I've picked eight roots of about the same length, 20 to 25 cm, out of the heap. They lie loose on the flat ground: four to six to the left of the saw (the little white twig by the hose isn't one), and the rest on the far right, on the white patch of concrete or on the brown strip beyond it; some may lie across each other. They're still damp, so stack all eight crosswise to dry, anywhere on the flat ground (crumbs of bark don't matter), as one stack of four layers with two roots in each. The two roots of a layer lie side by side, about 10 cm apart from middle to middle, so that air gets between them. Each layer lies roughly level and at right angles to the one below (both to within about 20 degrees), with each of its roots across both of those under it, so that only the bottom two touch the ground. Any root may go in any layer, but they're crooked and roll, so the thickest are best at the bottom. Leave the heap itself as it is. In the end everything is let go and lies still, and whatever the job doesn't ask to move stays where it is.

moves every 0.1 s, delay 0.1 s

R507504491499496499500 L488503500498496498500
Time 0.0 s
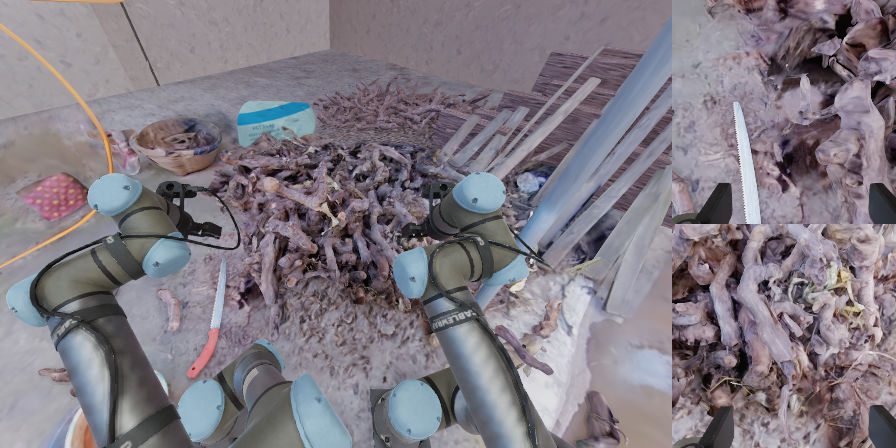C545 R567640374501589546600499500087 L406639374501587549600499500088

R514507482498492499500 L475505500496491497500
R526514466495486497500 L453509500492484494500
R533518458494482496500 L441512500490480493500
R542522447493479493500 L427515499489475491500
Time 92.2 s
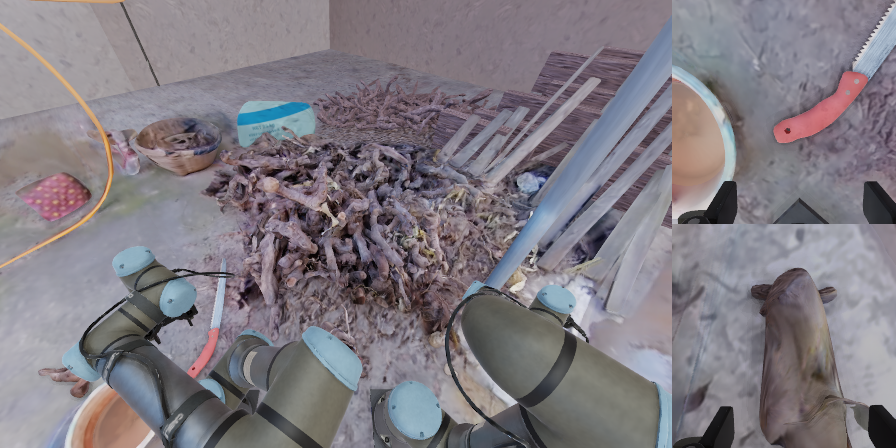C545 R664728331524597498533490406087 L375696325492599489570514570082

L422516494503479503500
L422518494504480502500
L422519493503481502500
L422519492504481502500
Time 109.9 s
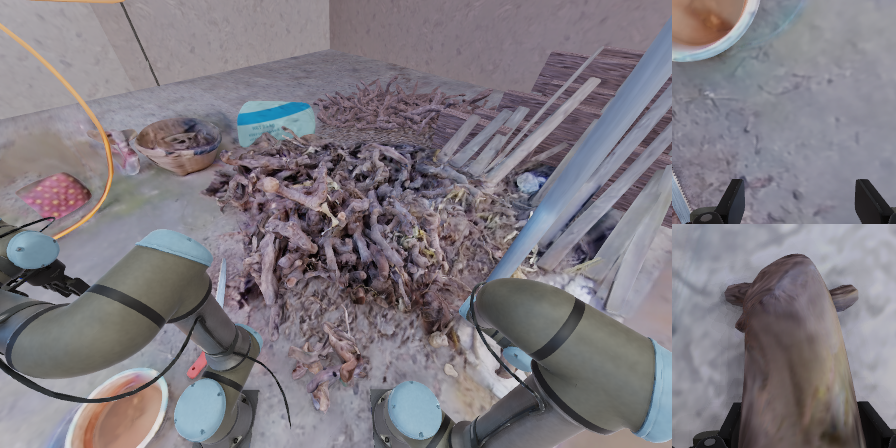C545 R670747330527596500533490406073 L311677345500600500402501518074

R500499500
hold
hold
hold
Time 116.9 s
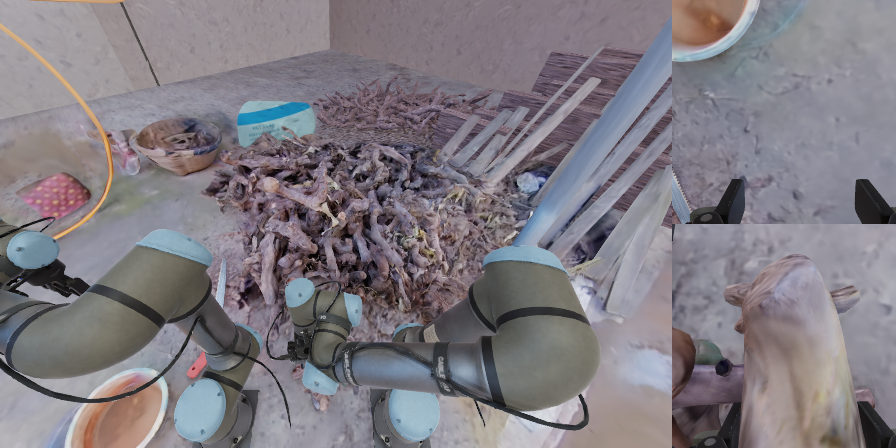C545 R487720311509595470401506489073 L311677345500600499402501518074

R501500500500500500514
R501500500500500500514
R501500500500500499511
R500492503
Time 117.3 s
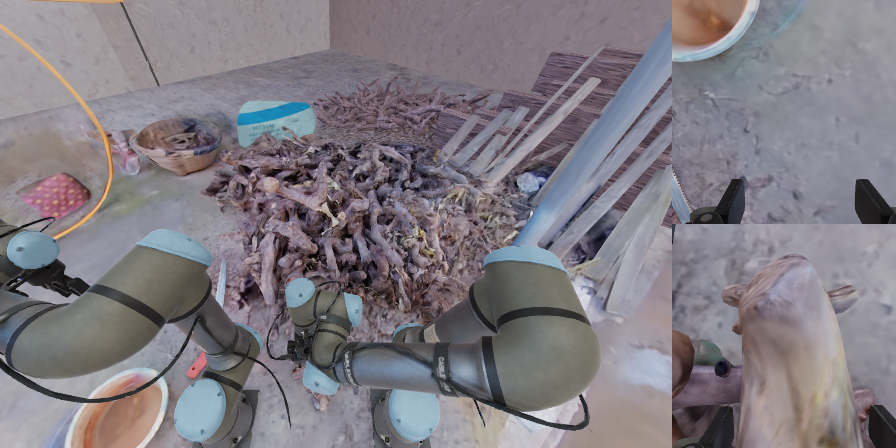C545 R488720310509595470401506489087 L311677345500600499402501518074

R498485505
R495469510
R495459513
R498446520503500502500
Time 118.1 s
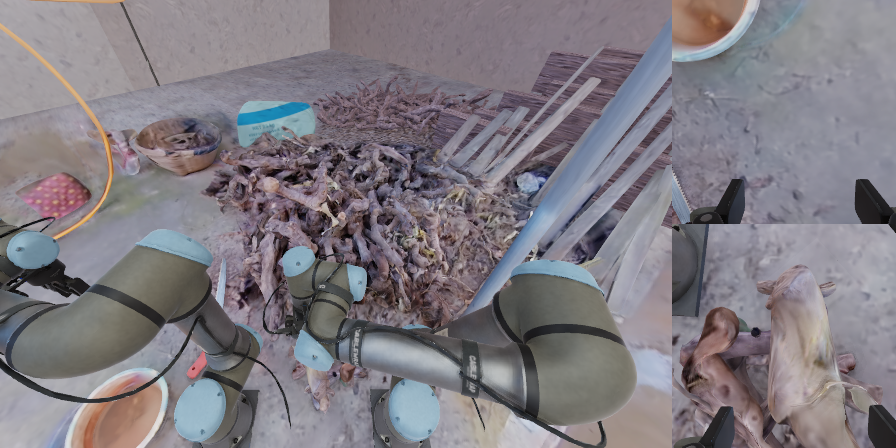C545 R489691322507597478401505490087 L311677345500600499402501518074

R508468517507500503500
R504483508504500501500
R501492504
hold
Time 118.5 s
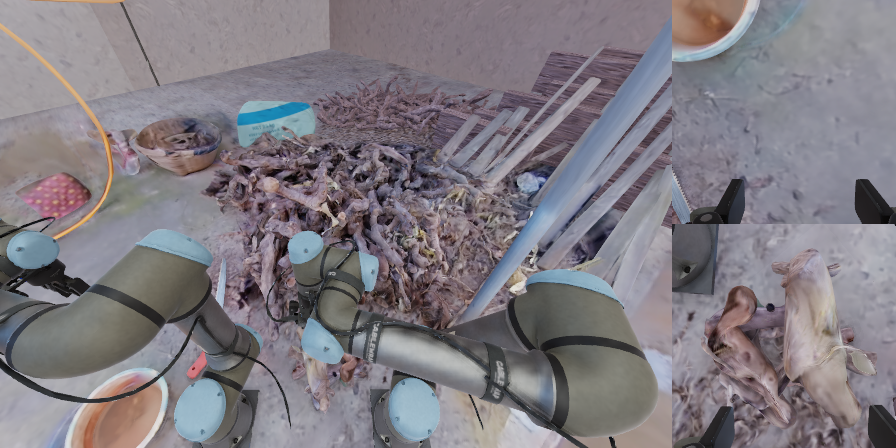C545 R491683326505599485401504490087 L311677345500600499402501518074

hold
hold
hold
hold
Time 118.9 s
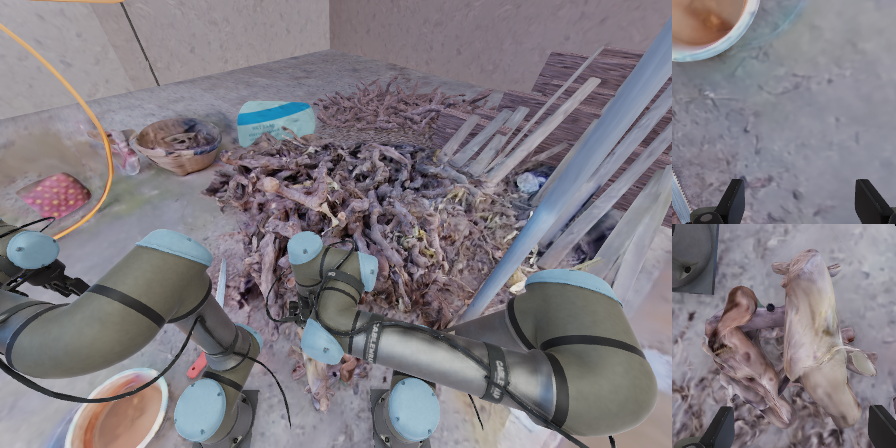C545 R491683326505599485401504490087 L311677345500600499402501518074

hold
hold
hold
hold
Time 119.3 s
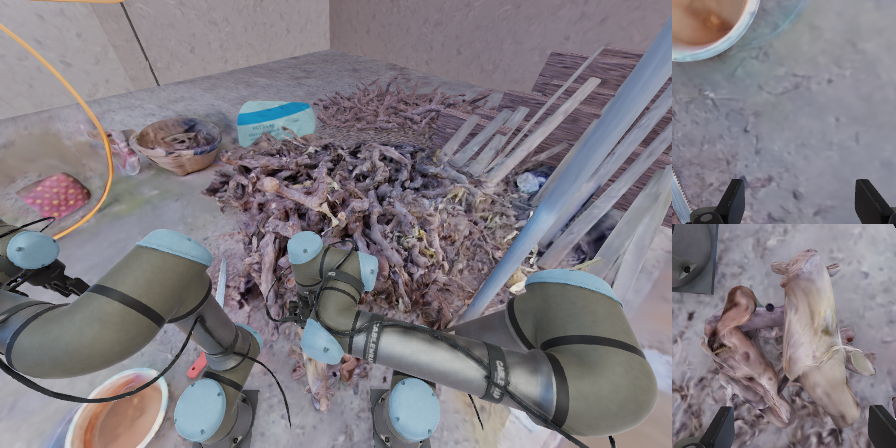C545 R491683326505599485401504490087 L311677345500600499402501518074

hold
hold
hold
hold
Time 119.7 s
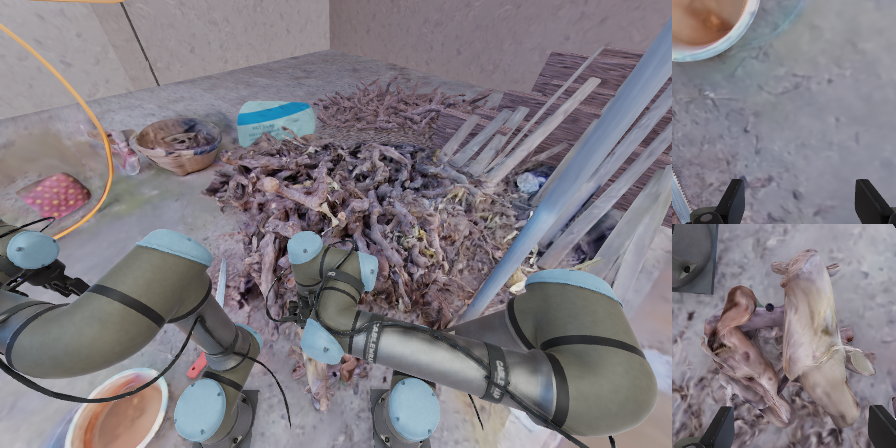C545 R491683326505599485401504490087 L311677345500600499402501518074

done
